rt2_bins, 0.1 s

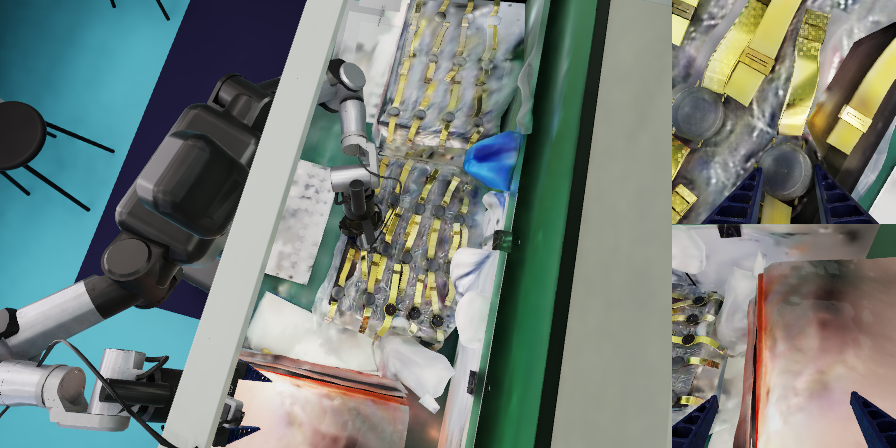R 338 -321 478, 77 22 -60, 27 -96 0, 90. L 344 143 139, 30 -33 -90, -73 -69 1, 38. Camera 393 -116 1391, -11 21 -97, 88 48 0

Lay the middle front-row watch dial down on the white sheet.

0 125 133 125 139 127 138 135 126 124 141 124 128 129 255
